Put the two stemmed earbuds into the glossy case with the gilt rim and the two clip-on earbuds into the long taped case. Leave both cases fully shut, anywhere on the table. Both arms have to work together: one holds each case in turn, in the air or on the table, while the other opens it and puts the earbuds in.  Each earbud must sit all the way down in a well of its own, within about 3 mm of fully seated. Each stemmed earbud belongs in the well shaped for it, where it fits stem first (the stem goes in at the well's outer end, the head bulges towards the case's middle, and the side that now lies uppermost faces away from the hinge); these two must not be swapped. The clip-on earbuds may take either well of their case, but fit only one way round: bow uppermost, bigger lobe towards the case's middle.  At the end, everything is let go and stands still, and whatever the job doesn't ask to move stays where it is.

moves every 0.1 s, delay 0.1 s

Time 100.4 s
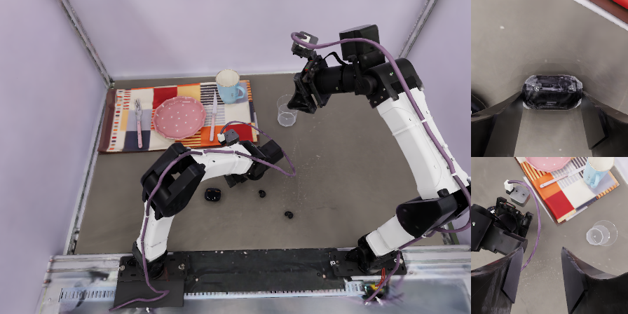C560 R526650377425552541549502587047 L489735370463576554583501556067

R494526495484505506500 L508459497503508493490
R492530494481506507500 L514453496506514488490
R491529493480507508500 L515453495508518485490
R491527494480508509500 L518462494510521484490
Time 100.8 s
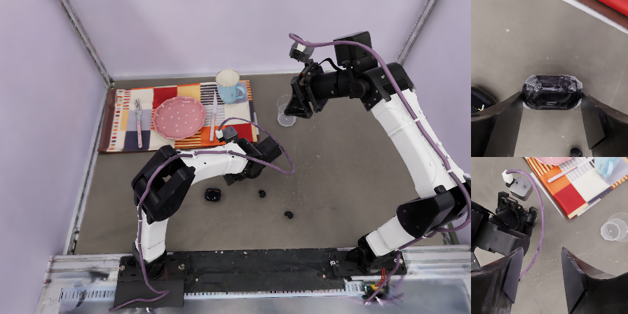C560 R524658377425555537552515584047 L488728368469577556586497551067

R491526493480508509500 L523470495511523484490
R492525493480508509500 L527472496513524483490
R492525493480508509500 L529470498514524483490
R492525493480508508500 L531466499516524482490
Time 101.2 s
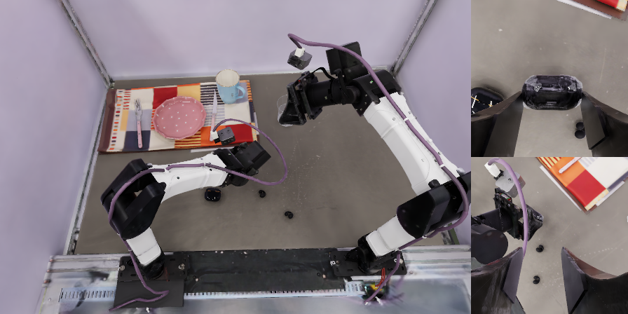C560 R522666375424556532556533576047 L490722364489575565593485533067

R492526493480508508500 L533463500518524482490
R491526493479508508500 L532463499520523482490
R491528493479508508500 L532462499521523482490
R491530493478508507500 L532460499522522482490
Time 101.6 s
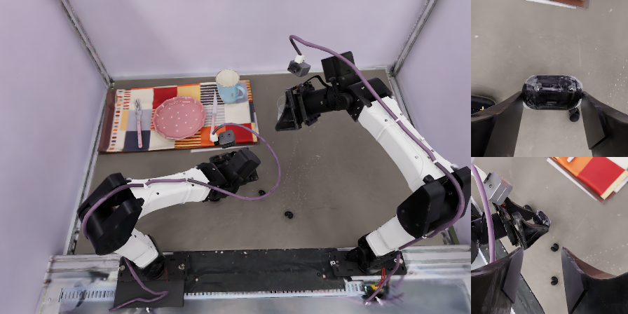C560 R520673374423557528559549564047 L493718361511568573595472511067

R490532493478508507500 L532457500523522482490
R488535493478508506500 L533455499525521482490
R485539493478508506500 L532454498526520482490
R487531495483505504500 L528458500522515485490
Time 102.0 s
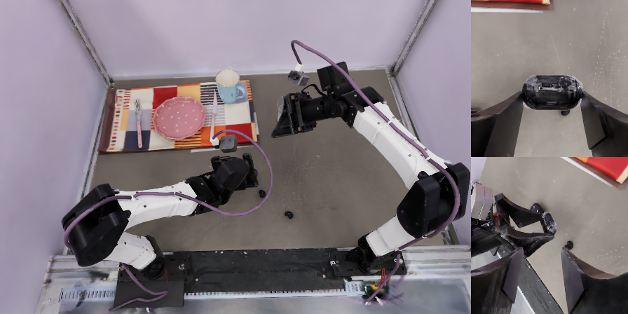C560 R519680372422557525560560552047 L497715360529557577593465491067

R485529496487504503500 L526456500522514485490
R482525495490502502500 L525454500522513484490
R482524493492501502500 L522458498520512485490
R483525493493500501500 L520459498518510486490
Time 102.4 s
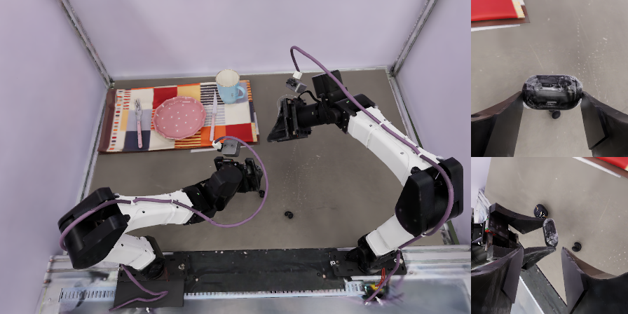C560 R515686371421556523560568542047 L501712358543541580588462472067

R486524495494500500500 L518460500516508487490
R487524495495500499500 L516462500514507488490
R488523495495500498500 L514466499513506489490
R491523495495501498500 L513469498511505489490
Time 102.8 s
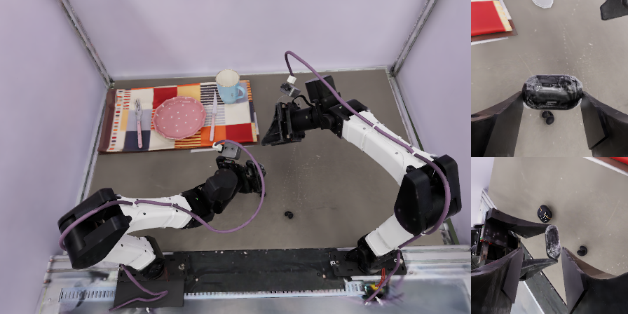C560 R512689370419555522558570541047 L503708358549532581585461464067

R492523496495501497500 L511472498509505490490
R493524497495502497500 L510474499507504491490
R492524497495502497500 L509476499506503492490
R494523497495502497500 L508477499506503492490
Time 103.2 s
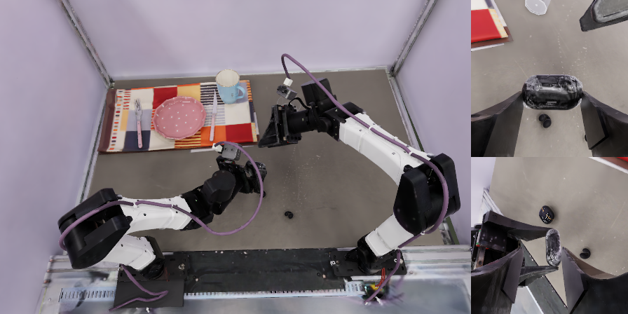C560 R510690370419554521558571541047 L504707358551528581583461461067

R496522497495502496500 L508478500506503493490
R498520498495502496500 L506481500505502494490
R499519497495501496500 L504487500503501495490
R499519497495501496500 L502493500
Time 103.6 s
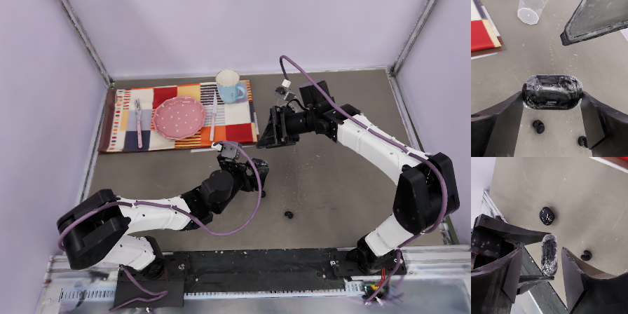C560 R509691369419554521558571541047 L506703358554522581581459458067

R499519497495501496500
R499517497496501497500
R500512497497501498500 L499503499
R501505499 L499503499
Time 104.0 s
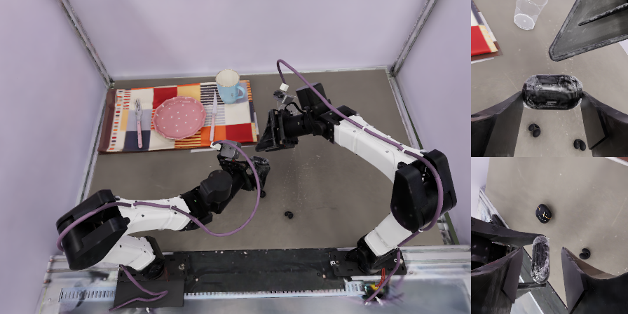C560 R508695369420557520560571538047 L506700358555519581579458456067

L499503499
R500498501 L499502500
hold
hold
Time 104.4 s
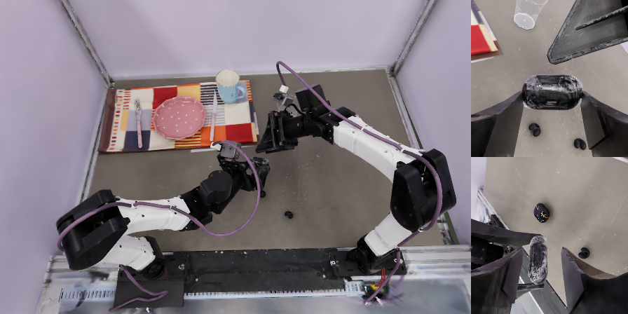C560 R508696369421558520560571537047 L506700358555519581579458456067

hold
hold
hold
hold
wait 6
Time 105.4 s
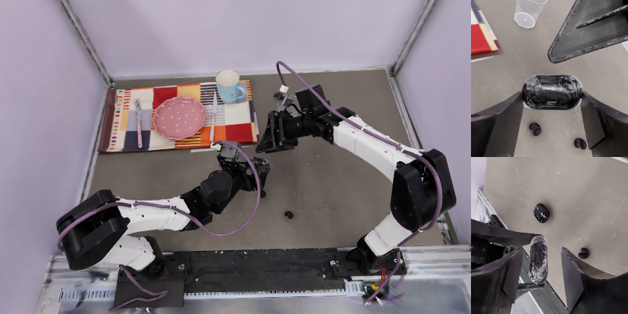C560 R508696369421558520560571537047 L506701358555520581580458457067

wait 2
R499500498500500500493
R498502496500500500493
R496504493500500500494
R494503492
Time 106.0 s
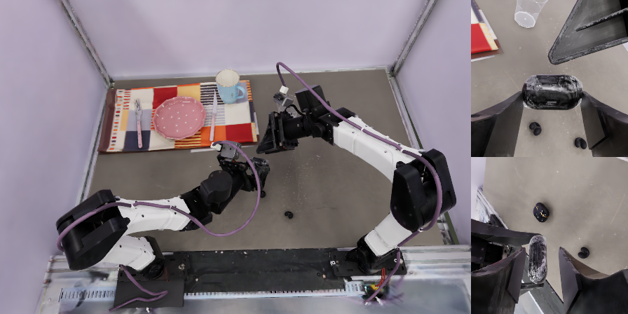C560 R508697368421558519561571536040 L506701358555520581580458457067

R494500493
R494498495503501501500
R495497496504501501500
R495497496503501501500
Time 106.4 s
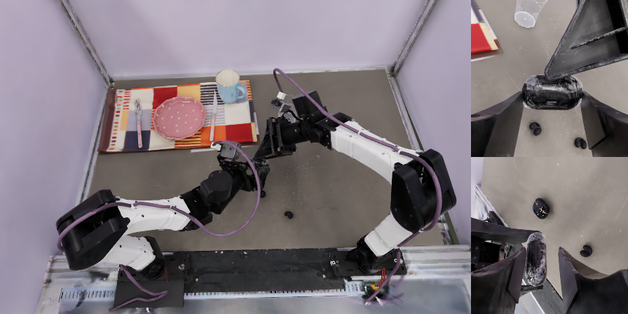C560 R507700365421559518561571536040 L506701358555520581580458457067

R494497497503501501500
R495497497503501501500
R496497498503501500500
R497495500
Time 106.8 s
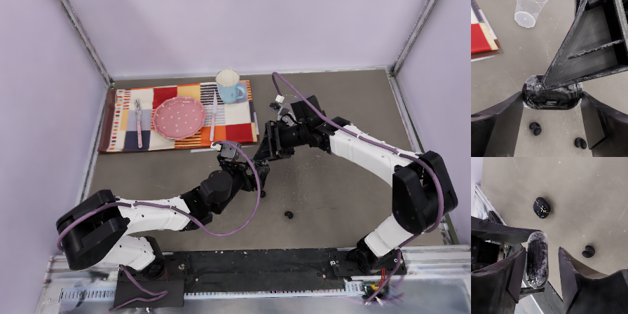C560 R506701363421558518560571536040 L506701358555520581580458457067

R498493502503501501500
R499493502
R499493502
R499494502
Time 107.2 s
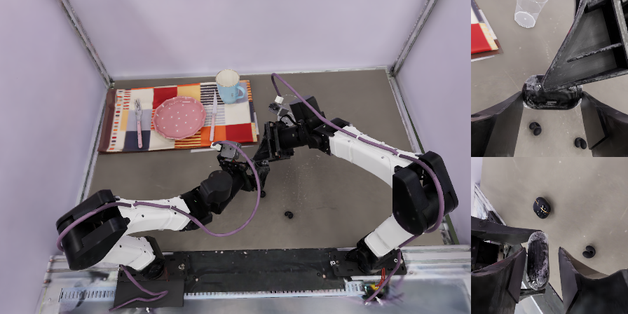C560 R505701363421558518560571537040 L506701358555520581580458457067

R499495501
R499497501
hold
hold
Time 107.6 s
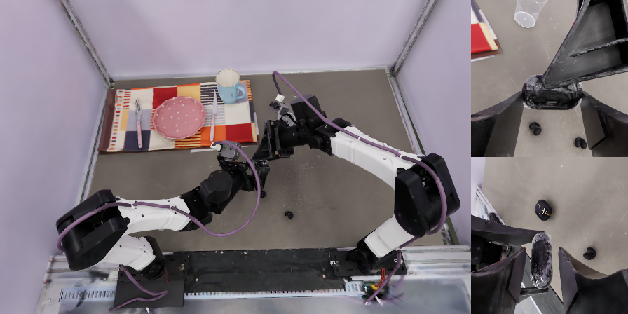C560 R505700364420557520560571538040 L506701358555520581580458457067

hold
hold
R500500500500500499471
R500500500500500499471
R500500500500500500479
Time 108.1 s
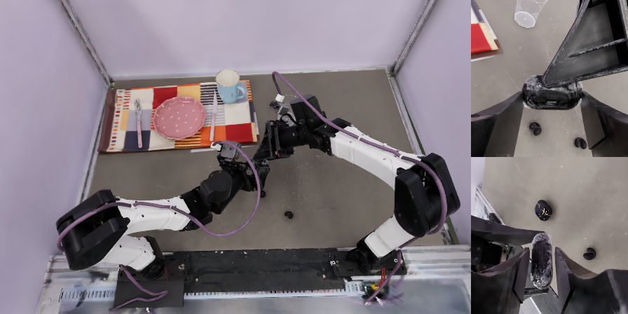C560 R505700364420557520560570538032 L506701358555520581580458457067

R501500500500500500489
R501500500500500500489
R501500500500500500489
R501501501496502502490
R502501501493504504490 L501500500501500500490
R503501502487507507490 L501500500503499499490
R503502503482509510490 L500500500504498498490
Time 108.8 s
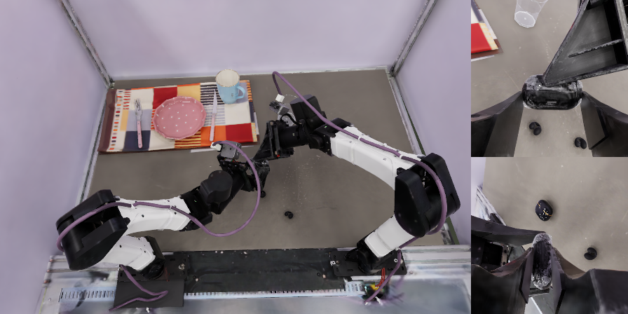C560 R505700364420557520560571536022 L506701357555520581580458457067

R503502502478510513490 L501500500504498497490
R503502503477511514490 L501500501505497498490
R502502503477511515490 L500500501505497498490
R501502504477510515490 L499500502506496498490
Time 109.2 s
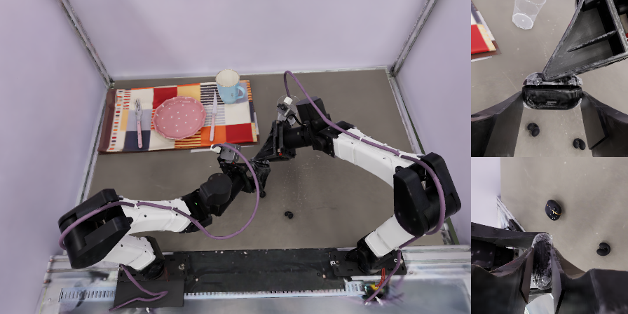C560 R507700364417553519556581516022 L507701357555517582579457456067

R501502504477510515490 L498500502506496497490
R501502504476510515490 L498500503506495497490
R500503504476510516490 L498500502505495498490
R500503504476510516490 L498500502505495498490
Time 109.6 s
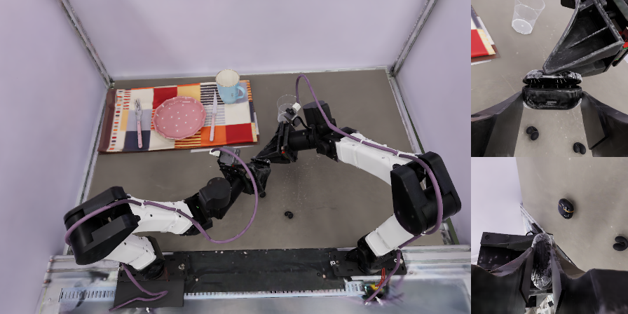C560 R508701364414547519547588493022 L507701357554512583578457455067

R500503503477510516490 L498500503505495498490
R500503503477510516490 L498500502506496498490
R501503503477510516490 L498499502506496497490
R501502503477510516490 L498499502506496497490
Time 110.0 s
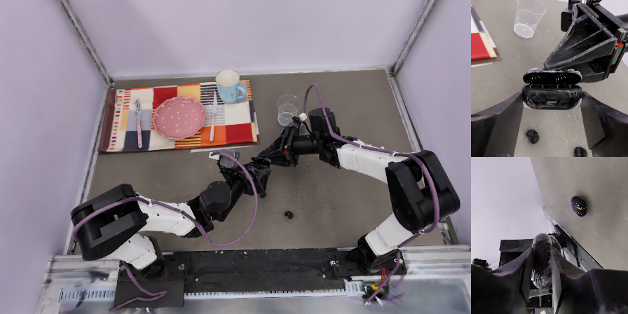C560 R508702365411541521535590472022 L507702357553509584579457455067

R501502503477510516490 L498498502505496497490
R501501502477510516490 L498498502505495497490
R501500502483506512490 L498498502504496498490
R500498502489503509490 L499497502503497498490
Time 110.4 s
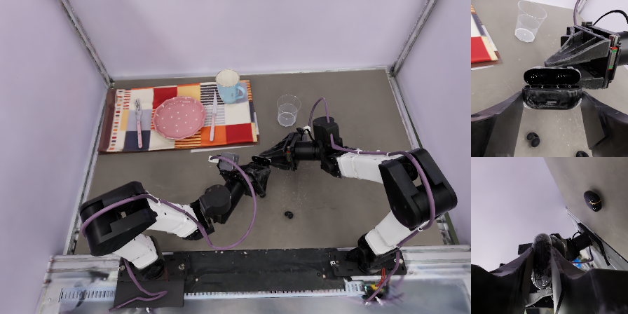C560 R509704365409534524517584448022 L507702357551504586579458455067

R500497502495500506490 L499497502503498498490
R500499501497499504490
R501501500499499503490
R501502499499498502490 L500503499
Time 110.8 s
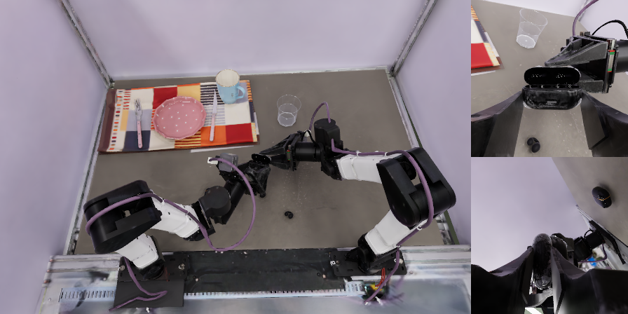C560 R509703365408531525512581442022 L506701357549500587579458455067

R501502499 L500503499
hold
R500500498
R500500498
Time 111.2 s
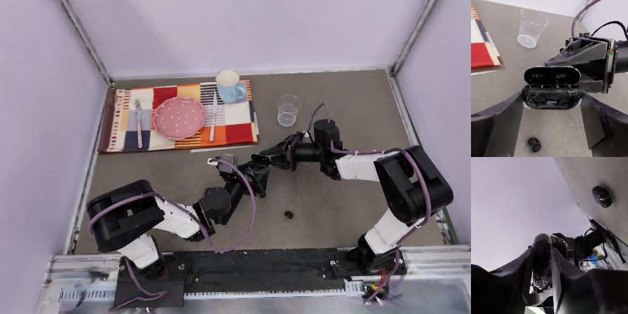C560 R509704365408530524511581442022 L506701357549500587579458456067

R500500498
hold
hold
R500500499500499500514
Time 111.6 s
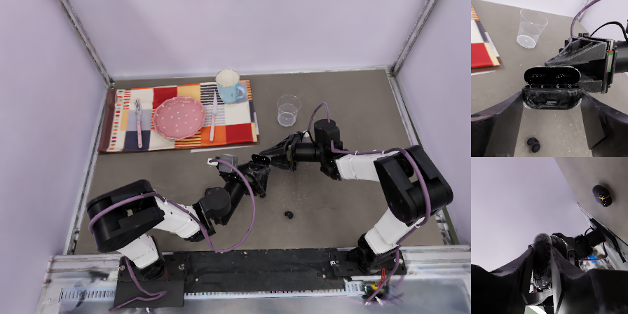C560 R509704365408530524511581442022 L506701357549500587579458456067

R500501499500499500514
R500501499500500500512
R500502502
R500502502
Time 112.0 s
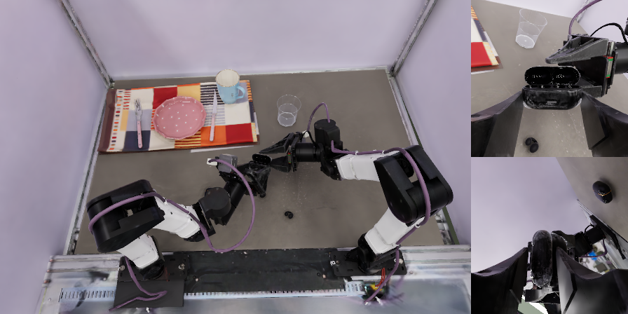C560 R509703364407529522512581442035 L506701357549500587578457456067

R501502503 L499502501
R501502503
R501502503
R500502502
R503503504
R505505506
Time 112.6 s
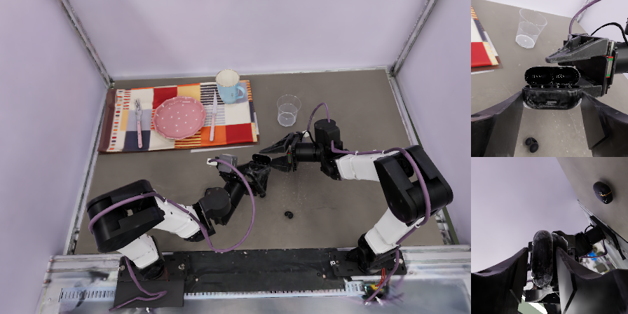C560 R509703364407529522511581443035 L506701357549500587579457456067

R509506510
R512508512
R520505510500500499507 L497498499501502503490
R526499506500498500507 L494496498503504504490
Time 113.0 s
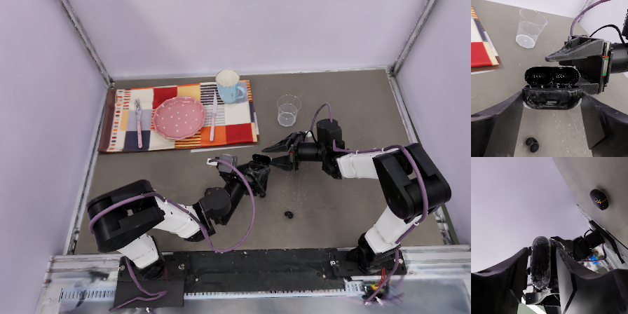C560 R511706367408530525511581442035 L506701357549500587579457456067

R528494500505494499505 L490492496506508506490
R527492493509490498500 L487484496509511506490
R516492489516486496500 L486480496511513506490
R505492486521483496500 L489479494513515507490
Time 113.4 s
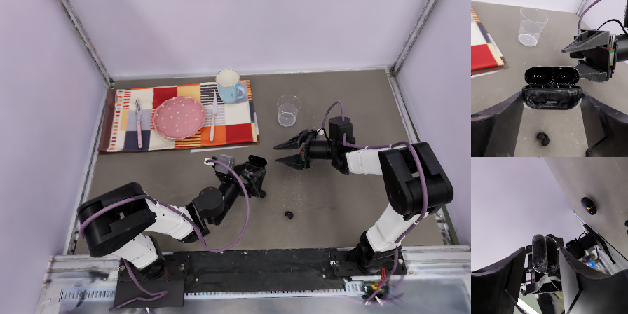C560 R521708370409532526513582444041 L503701356554500584579464450067

R497494485523481495500 L491482492513516508490
R494495486524480495500 L491485491513516509490
R492497486524480495500 L491485491514516509490
R490500485524480495500 L492485490514516508490
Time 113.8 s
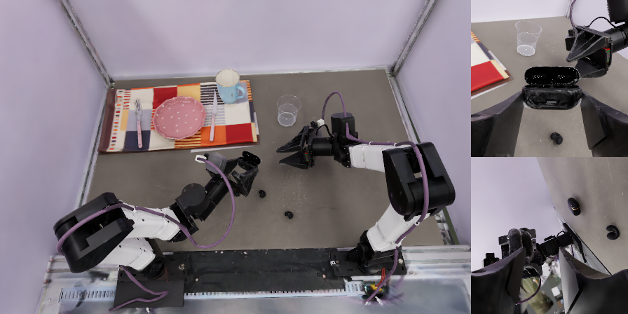C560 R522708369408533521525590465041 L498696356563495578574476438067

R490503484523480495500 L492486490515516508490
R490505484523480496500 L493488489515516509490
R490505485523480496500 L492488488515515509490
R490505485522480497500 L492487488515515509490
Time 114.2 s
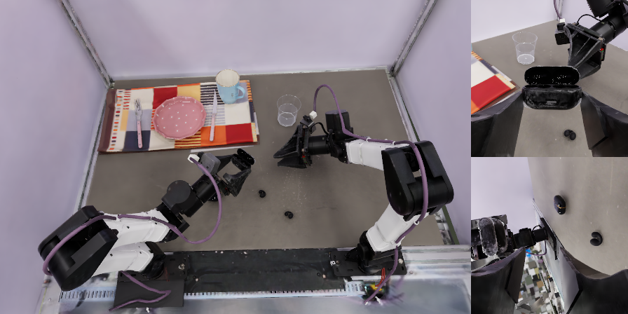C560 R520710367408535515534594492041 L493692355572490569568490428067

R490504485522479497500 L494489488513513507490
R490504486522479498500 L496492490511512506490
R491504486523479498500 L500498491507509505490
R491504485522479499500 L501500493504506503490
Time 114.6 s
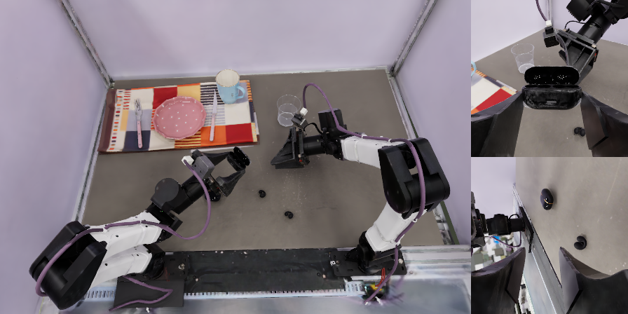C560 R518713365407537508538591519041 L491689353579487560561503421067

R491503484522479500500 L501499494502504502490
R490503485522479500500 L500497496
R490503485522479501500 L500496497
R490503485522479501500 L500496498
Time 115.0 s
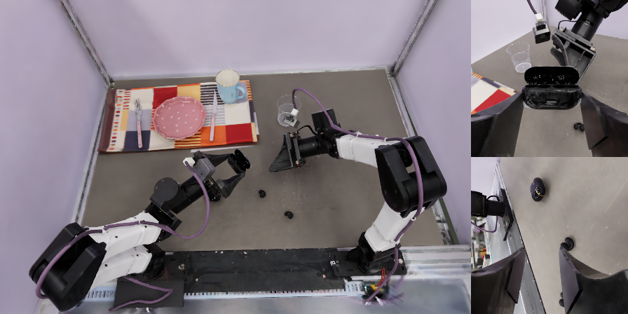C560 R516715362408538501535582545041 L491689352581488557558506419067

R491503485522479502500 L500497499
R491503485521479502500 L499497500
R491503485521479502500 L499498501
R491503485521479503500 L499498501
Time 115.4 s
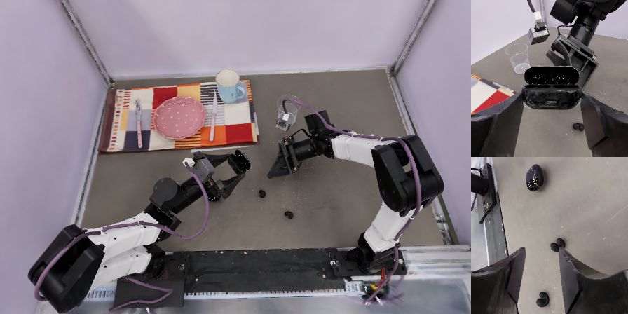C560 R514718360408540494526569568041 L491689351582488556557507418067

R491503485521479503500
R491504485521479504500
R491504485521479504500
R491504485521479505500
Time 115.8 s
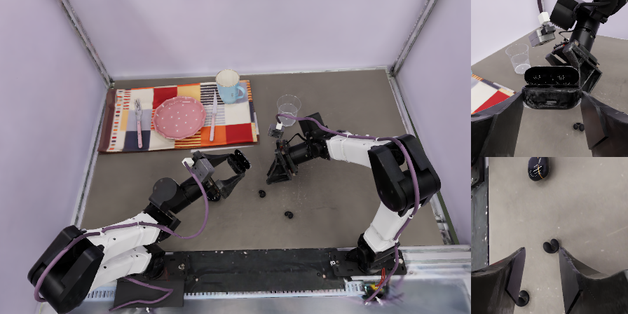C560 R512720357409541488513554583041 L491689351582488556557507418067

R492504485520479505500
R492504485520479505500
R492505484519479506500
R492504484518480506500
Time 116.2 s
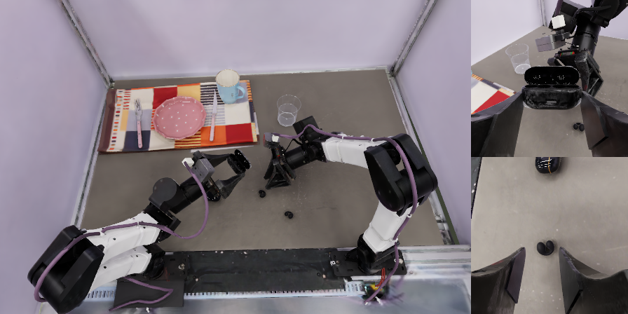C560 R510723355411542481496534594041 L491689351582488556557507418067

R494502486513484505500
R495501485511485505500
R495502485509485505500
R495503483509485505500
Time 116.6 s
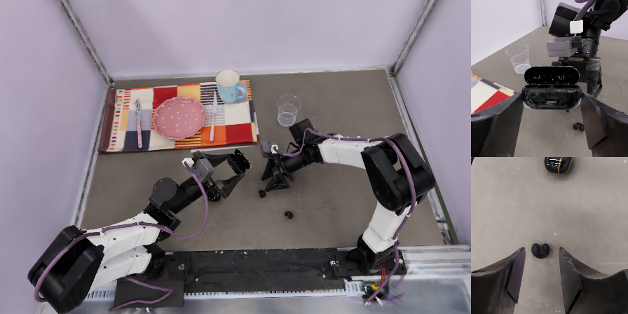C560 R509724353413542476480513597041 L491689351582488556557507418067

R495504483507486504500
R495501483507486505500
R497500484503490504500
R498499485499492503500
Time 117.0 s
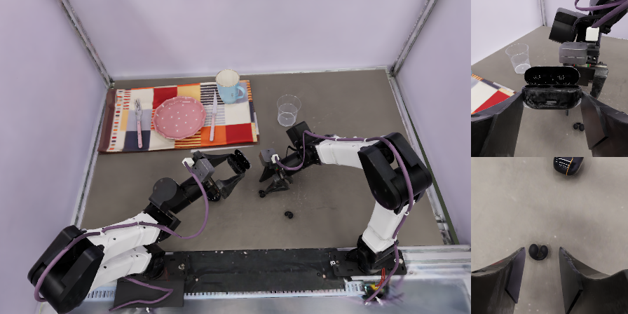C560 R508726352414543472469500595041 L491689351582488556557507418067

R498497486496495502500
R498497485495496501500
R498497486494496501500
R498497486494497501500
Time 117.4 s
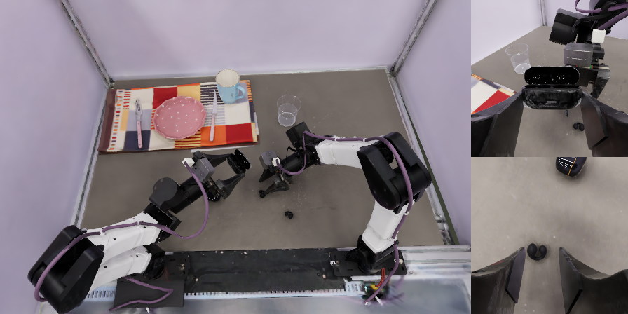C560 R508727352415543471466497594041 L491689351582488556557507418067

R498496487494497501500
R498496491495498501500
R499497495496499501500
R499497499
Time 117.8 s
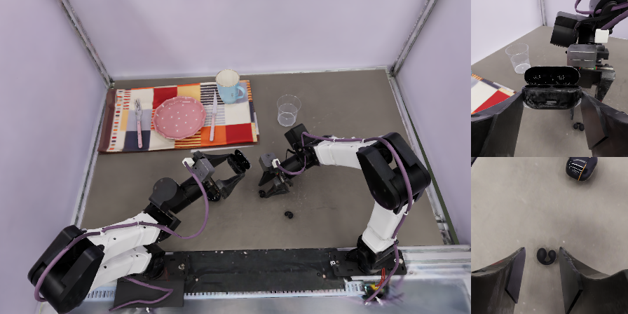C560 R508726348415542467464501593041 L491689351582488556557507418067

R499498501
R499498503
R499499504
R499499503
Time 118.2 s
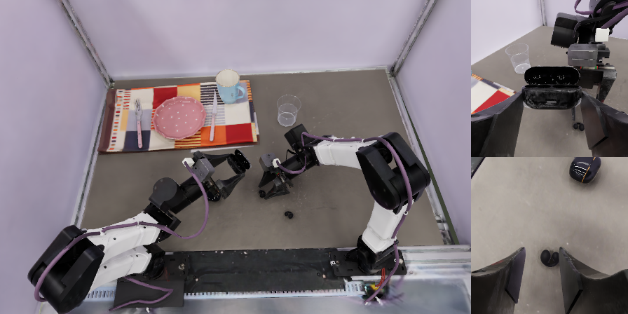C560 R507726348415541466463502593041 L491689351582488556557507418067

R500500502
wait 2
R501502505
R501504508
R502510510
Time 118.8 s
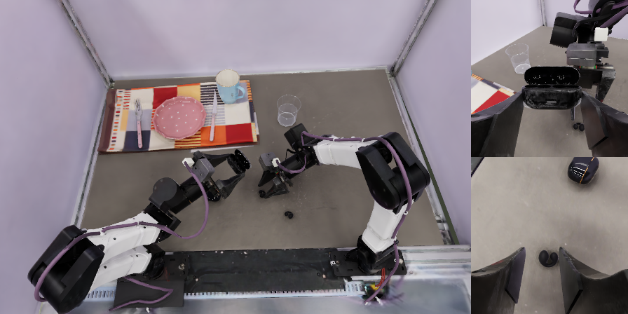C560 R507726348415541466463502593041 L491689351582488556557507418067

R503513509
R503512505
R502510504
R501507504503501501500
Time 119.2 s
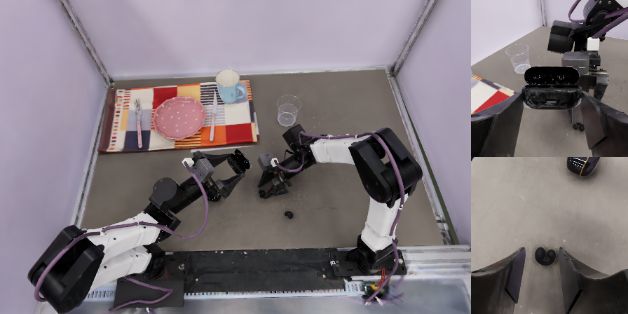C560 R507730349416541465463504593041 L491689351582488556557507418067

R501508503503501501500
R502510501
R504514499
R504515498
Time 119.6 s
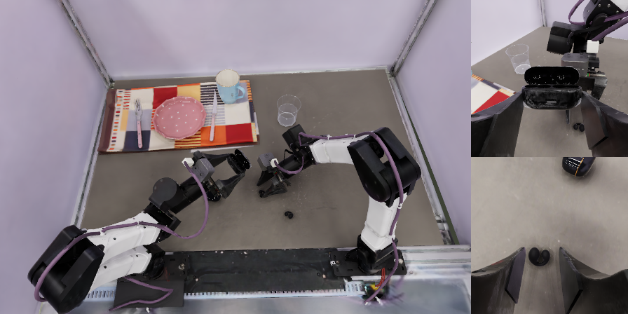C560 R506730351415541466463501593041 L491689351582488556557507418067

R505512498
R504509498
R505506498
R505506498
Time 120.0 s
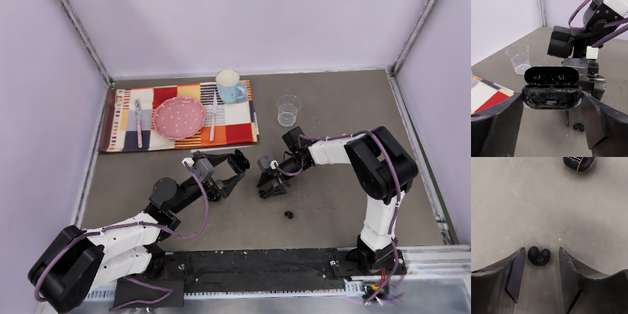C560 R506733351415541466463501593041 L491689351582488556557507418067

R505506498
R505506497
R504505497
R503503499
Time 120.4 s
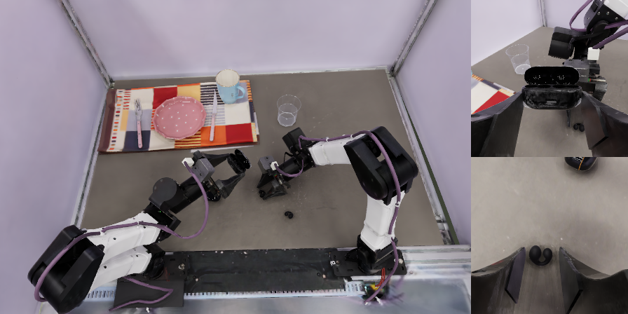C560 R507734350415541466463501593041 L491689351582488556557507418067

R502501501
R501501502
hold
hold
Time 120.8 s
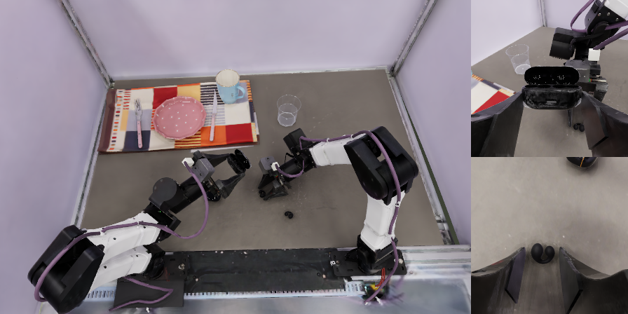C560 R507734350415541466464501593041 L491689351582488556557507418067

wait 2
R500500500500500500479
R500500500500500500479
R500500500500500500485
R500500500500500500495
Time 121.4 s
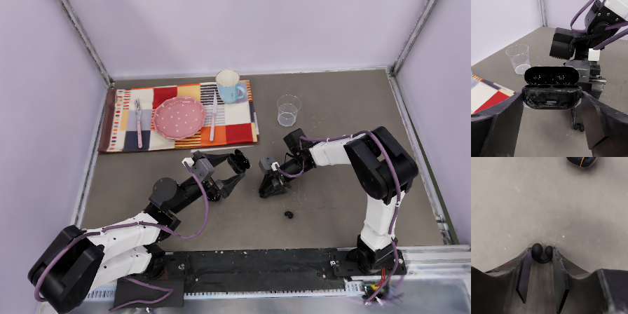C560 R507734350415541466464501593026 L491689351582488556557507418067

R500500500500500500495
R500500500500500500495
R500500500500500500505
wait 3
R500493500
R500485500
R501474501497502497500
R501463502493505495500
R501458504489509492500
R501461506487512489500
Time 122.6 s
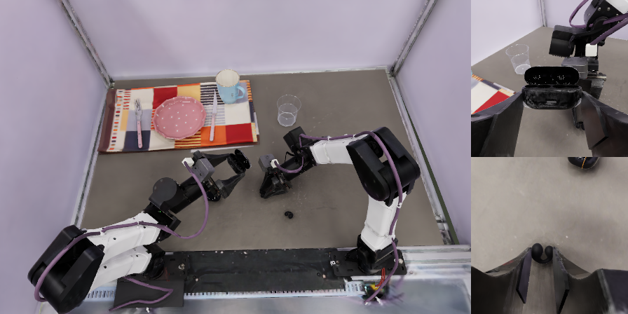C560 R508730349416541466466508594026 L491689351582488556557507418067

R504470504483514486500
R505477503480515484500
R506479503479517484500
R506478503480517484500
